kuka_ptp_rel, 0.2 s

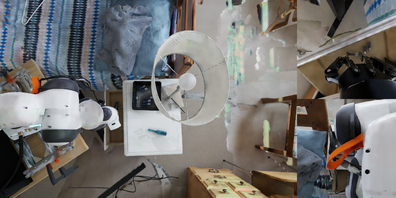R joints -29 67 -7 -126 -24 194 46, 332 -203 -50, -1 1 -100, 81 58 -1, 44. Camera 501 -345 1230, 6 9 -99, 84 -54 0

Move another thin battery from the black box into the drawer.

PTP_REL {A1 0.17, A2 1.66, A3 0.04, A4 1.70, A5 0.10, A6 -0.35, A7 0.17}
GRIP(3.5)
